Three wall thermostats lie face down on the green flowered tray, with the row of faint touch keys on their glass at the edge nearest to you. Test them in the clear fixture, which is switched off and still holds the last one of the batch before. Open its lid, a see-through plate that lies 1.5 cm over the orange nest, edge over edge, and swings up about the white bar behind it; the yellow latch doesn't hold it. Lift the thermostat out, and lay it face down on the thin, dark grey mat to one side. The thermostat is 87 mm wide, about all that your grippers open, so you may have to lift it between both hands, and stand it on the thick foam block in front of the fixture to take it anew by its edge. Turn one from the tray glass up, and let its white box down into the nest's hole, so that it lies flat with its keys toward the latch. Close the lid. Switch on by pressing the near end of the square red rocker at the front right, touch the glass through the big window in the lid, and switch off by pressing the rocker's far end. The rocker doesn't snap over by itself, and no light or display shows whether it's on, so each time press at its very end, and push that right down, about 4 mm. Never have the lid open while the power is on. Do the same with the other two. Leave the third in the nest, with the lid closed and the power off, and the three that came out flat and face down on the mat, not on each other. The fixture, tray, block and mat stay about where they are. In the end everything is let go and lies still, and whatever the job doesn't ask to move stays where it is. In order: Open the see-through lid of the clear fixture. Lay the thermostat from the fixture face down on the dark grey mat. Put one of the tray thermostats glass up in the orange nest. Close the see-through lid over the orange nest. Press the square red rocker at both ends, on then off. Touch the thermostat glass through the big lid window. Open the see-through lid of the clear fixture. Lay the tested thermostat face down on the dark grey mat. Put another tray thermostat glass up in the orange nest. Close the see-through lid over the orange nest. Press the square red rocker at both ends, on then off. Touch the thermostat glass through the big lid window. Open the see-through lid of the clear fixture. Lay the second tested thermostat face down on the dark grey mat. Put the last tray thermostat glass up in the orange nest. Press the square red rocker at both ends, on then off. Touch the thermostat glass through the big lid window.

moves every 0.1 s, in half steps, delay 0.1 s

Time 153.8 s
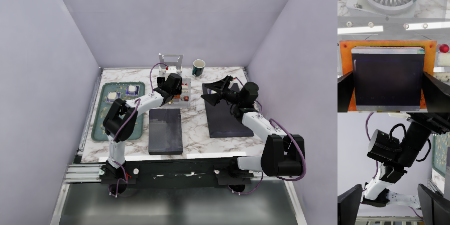C561 R539641365416500554499600498076 L499679401505548588600496496087

L493480495499512469490
L492480497499514466490
L492480497499514463490
L492478497499516460490
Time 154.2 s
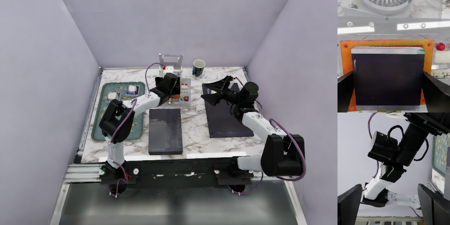C561 R539641365416500554499600498076 L499677400515547587599486491087

L492476497498518459490
L492476497498520456490
L493476493497522452490
L493474493498524448490
